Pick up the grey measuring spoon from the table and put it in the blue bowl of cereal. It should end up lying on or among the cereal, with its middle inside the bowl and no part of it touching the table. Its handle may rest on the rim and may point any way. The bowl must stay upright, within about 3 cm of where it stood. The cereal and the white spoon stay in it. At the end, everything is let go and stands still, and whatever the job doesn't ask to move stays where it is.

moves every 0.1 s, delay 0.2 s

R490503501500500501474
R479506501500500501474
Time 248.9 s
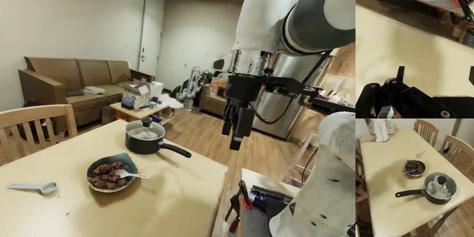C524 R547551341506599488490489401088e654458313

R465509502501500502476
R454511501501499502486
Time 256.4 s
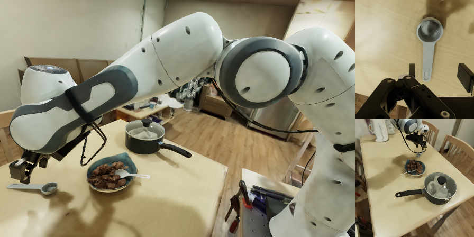C524 R411612347476597501500501400062e535505332

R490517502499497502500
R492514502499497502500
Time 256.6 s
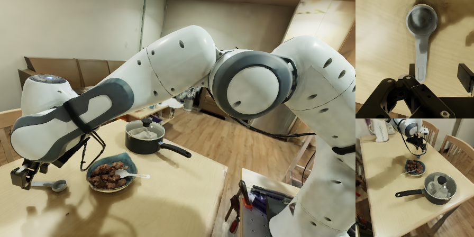C524 R410618347476597501500501400062e534509332

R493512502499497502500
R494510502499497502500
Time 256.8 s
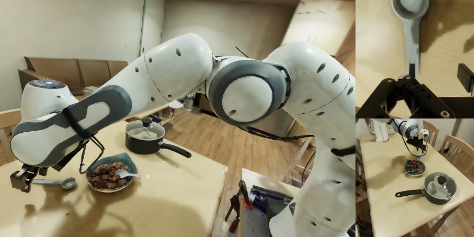C524 R409621347476597501500501400062e533512333

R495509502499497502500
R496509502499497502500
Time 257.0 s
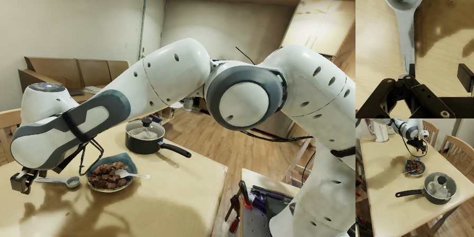C524 R409622347476597501500501400062e533514333

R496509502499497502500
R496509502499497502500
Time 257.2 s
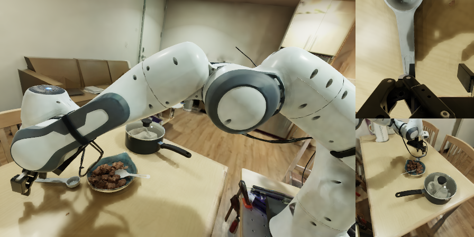C524 R409624347476597501501501400062e533516333

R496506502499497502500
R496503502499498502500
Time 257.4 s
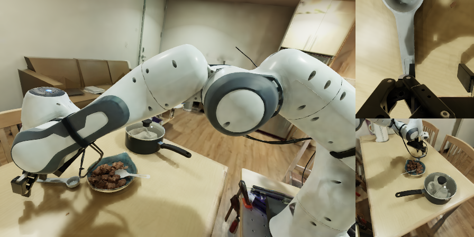C524 R409625347476597501501501400062e533517333

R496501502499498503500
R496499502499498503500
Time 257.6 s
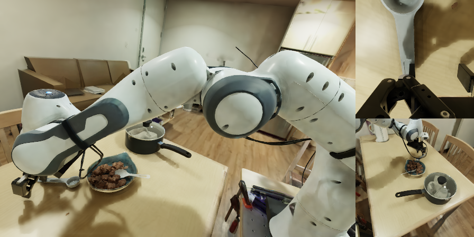C524 R409626347476597501501501400062e532518333

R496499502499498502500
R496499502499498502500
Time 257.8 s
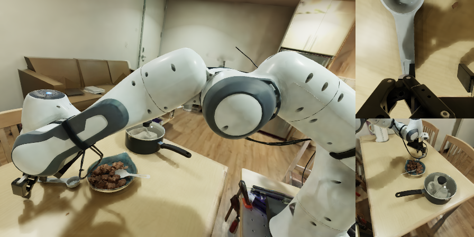C524 R408626347476597501501501400062e532518333

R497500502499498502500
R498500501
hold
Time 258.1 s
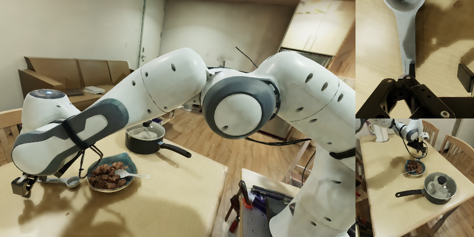C524 R408626348476597501501501400062e532518333

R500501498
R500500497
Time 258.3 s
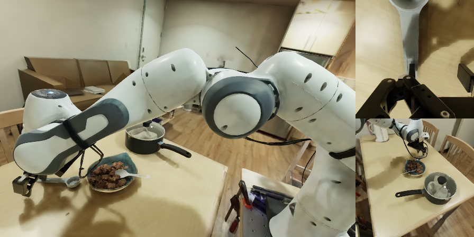C524 R408626348475597501502501400062e532518333

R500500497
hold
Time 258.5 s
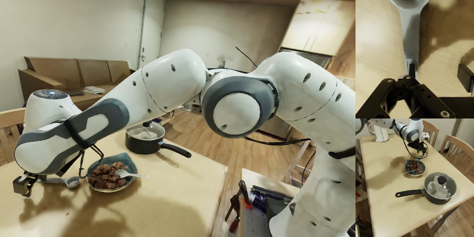C524 R407626348474597500503500400062e532518334

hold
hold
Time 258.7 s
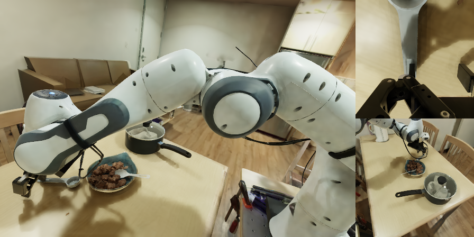C524 R407626348474597500503500400062e532518334

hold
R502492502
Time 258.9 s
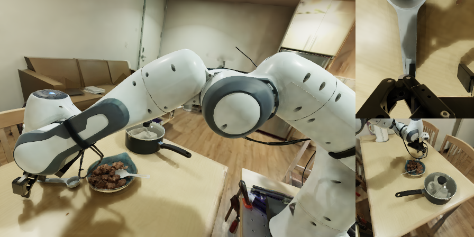C524 R407626348474597499503500400062e532518334

R504484503
R515478510500500495500
R526475516500500490500
R528480514500499489500
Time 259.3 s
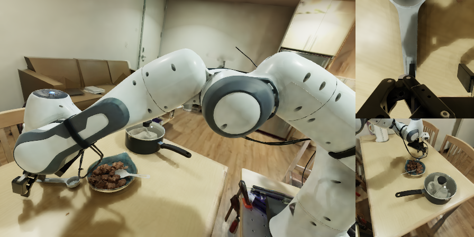C524 R407625348474596500503500400062e533518334

R534487516500499486500
R535495515501499484500
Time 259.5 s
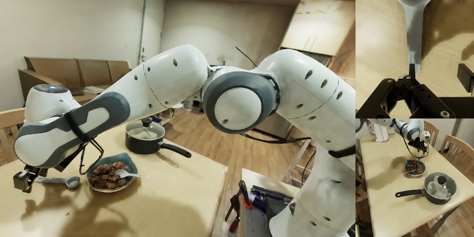C524 R408623350476597499503500400062e533516335

R535500515501499483500
R526499512502500487500
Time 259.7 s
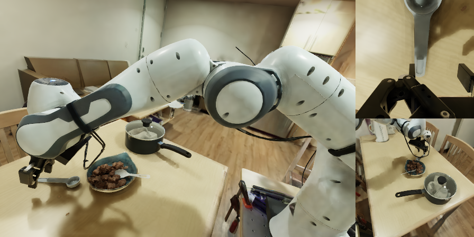C524 R411621352481598499503499400062e533514336

R518501511503500492500
R513504510503500495500
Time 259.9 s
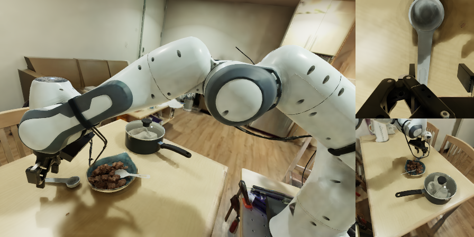C524 R416622354489599498503498400062e534514336

R513507509503500496500
R513509509503500496500
